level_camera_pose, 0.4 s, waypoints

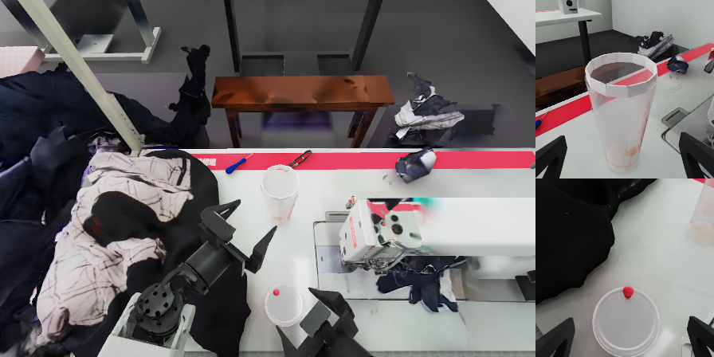R 47 538 28, -57 57 59, 71 -1 70, 88. L -35 460 184, 62 19 76, 78 0 -63, 89. Camera 621, -2 86 51, 100 2 0
R512635257443557559571499570088 L491615296562519576578500437089

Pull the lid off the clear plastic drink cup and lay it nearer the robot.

done
